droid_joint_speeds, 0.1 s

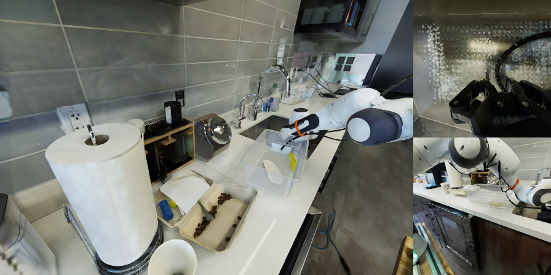R joints -24 66 -14 -67 5 141 -46, 649 -451 23, 5 -21 -98, -23 95 -21, 35. Camera 252 525 635, 70 -53 -47, -59 -80 2

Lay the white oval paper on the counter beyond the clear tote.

[0.01, 0.00, 0.00, -0.02, 0.01, -0.01, 0.00, 0.61]
